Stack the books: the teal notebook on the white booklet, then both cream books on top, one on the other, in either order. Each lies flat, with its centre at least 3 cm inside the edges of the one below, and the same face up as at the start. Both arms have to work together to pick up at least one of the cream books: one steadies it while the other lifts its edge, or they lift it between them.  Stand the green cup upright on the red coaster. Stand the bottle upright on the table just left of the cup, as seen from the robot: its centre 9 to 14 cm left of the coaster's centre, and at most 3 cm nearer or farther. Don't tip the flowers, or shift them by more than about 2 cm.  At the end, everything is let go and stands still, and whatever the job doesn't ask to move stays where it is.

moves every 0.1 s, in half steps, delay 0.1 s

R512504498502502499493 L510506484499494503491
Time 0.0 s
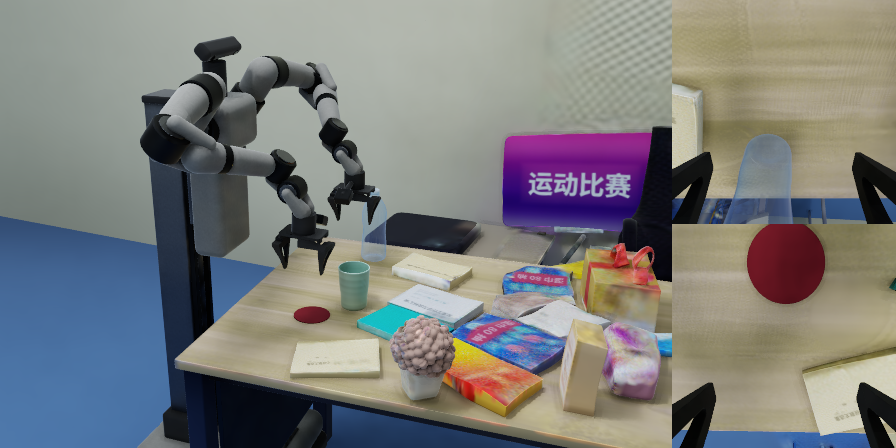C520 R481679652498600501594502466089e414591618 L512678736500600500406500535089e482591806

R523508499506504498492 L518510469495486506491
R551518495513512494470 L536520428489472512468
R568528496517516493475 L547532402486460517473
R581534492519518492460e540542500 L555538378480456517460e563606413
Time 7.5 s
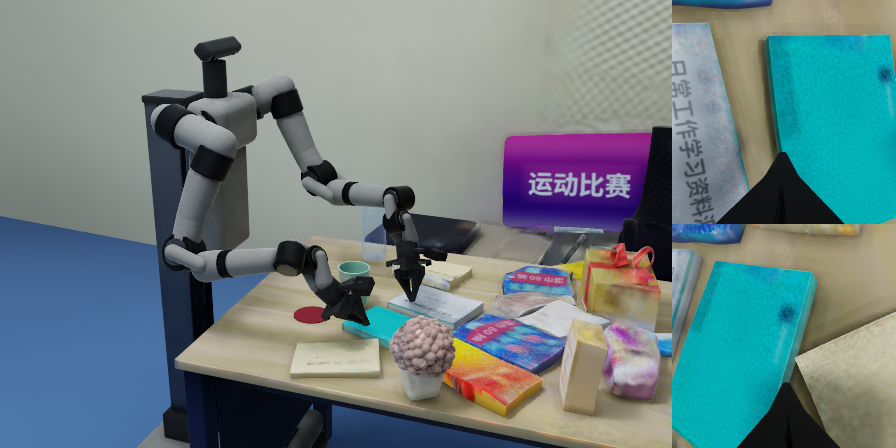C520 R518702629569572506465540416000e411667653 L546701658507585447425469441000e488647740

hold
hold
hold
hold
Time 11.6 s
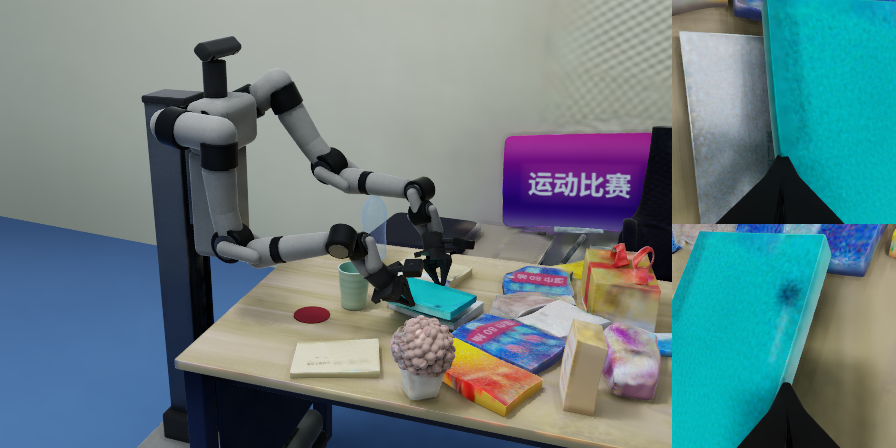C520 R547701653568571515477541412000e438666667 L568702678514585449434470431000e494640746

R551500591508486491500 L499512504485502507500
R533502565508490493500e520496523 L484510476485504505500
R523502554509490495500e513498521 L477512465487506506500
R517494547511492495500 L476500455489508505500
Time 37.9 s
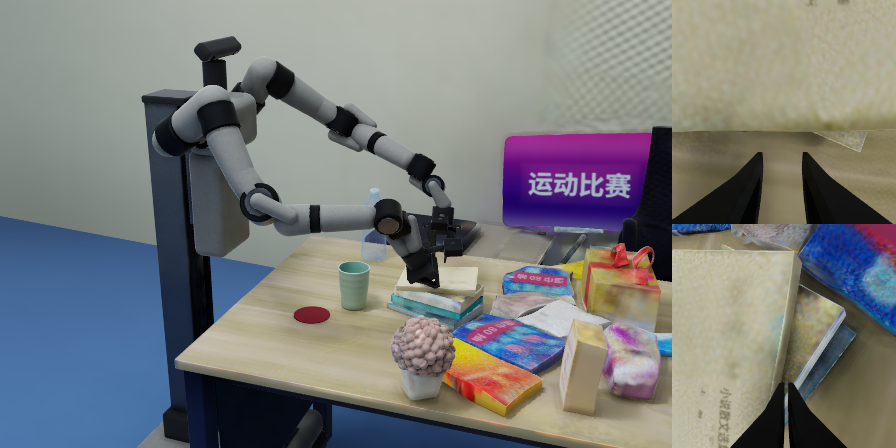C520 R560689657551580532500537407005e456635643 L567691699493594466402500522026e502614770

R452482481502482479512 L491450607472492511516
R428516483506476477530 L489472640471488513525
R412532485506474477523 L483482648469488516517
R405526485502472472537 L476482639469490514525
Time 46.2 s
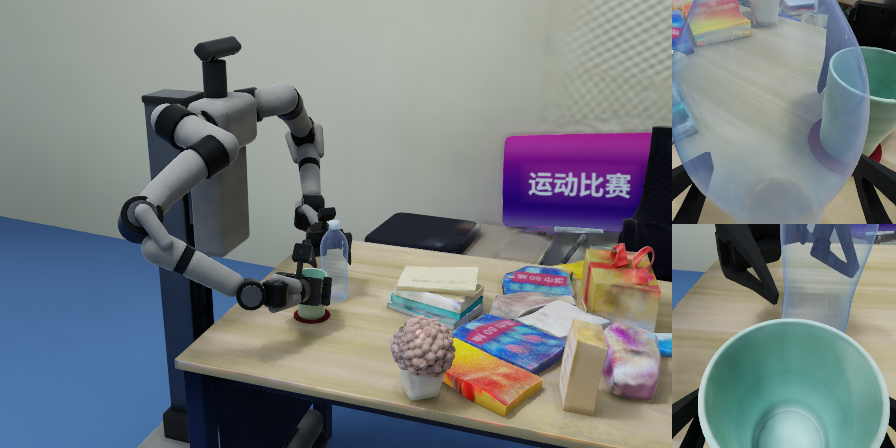C520 R484696668523531592597500475089e395635623 L497690691526535410404500472089e474630807

R482476434 L482478564
R478462415 L478466584
R474452410 L476450591
R477454419 L481450581
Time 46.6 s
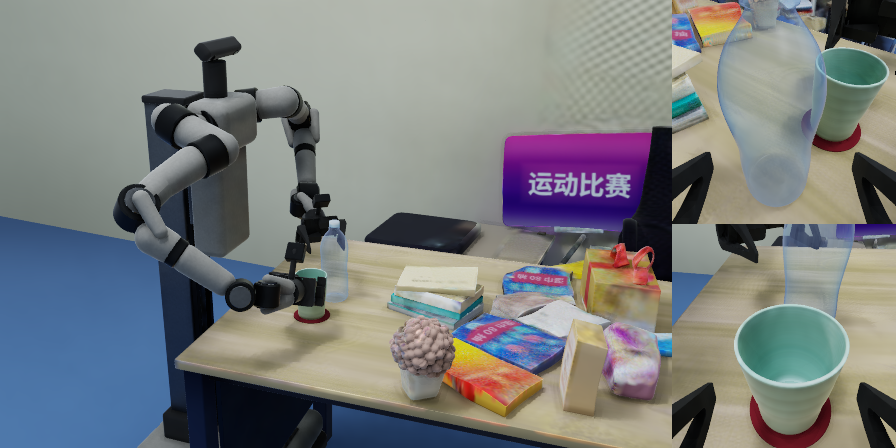C520 R481690655524530592597500475089e395627619 L493683703525534410404499472089e471618814

R480460435 L492458568
R487478464 L497476539
R495492483 L499488517
R499496496 L499494503
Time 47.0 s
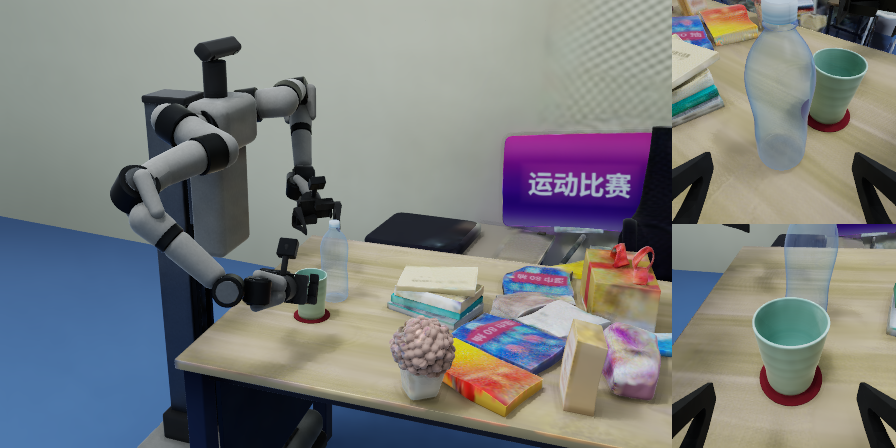C520 R478683644523532592597501475089e397617616 L491677715526536410404500472089e469602817

L499496498
hold
hold
hold
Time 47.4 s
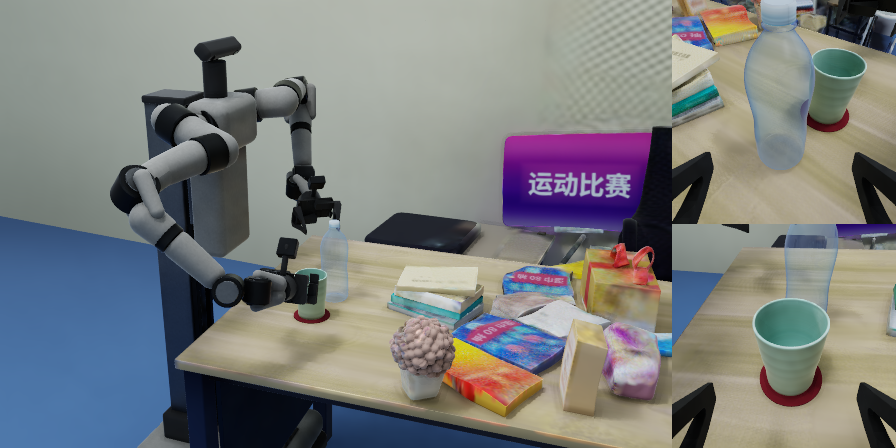C520 R478683644523531592597501475089e397617616 L491677715526536410404500472089e469602817

hold
hold
hold
hold
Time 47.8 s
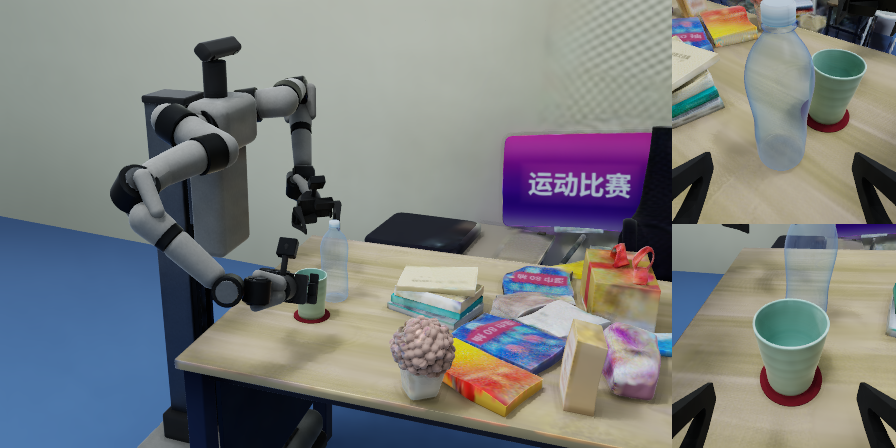C520 R478683644523531592597501475089e397617616 L491676715526536410404500472089e469601817

hold
hold
hold
hold
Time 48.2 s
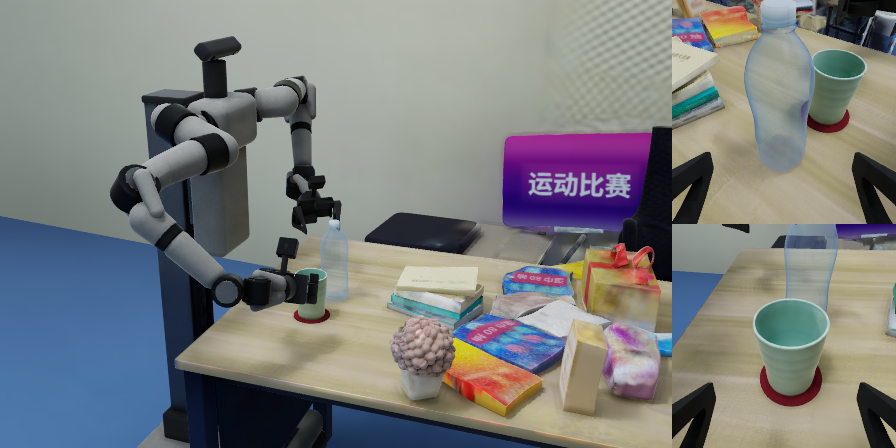C520 R478683644523531592597501475089e397617616 L491676715526536410404500472089e469601817

hold
hold
hold
hold
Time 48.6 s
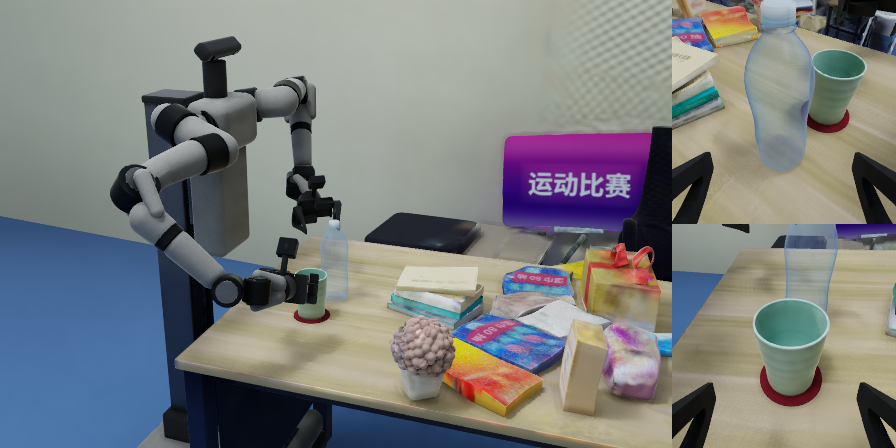C520 R478683644523531592597501475089e397617616 L491676715526535410404500472089e469601817

done
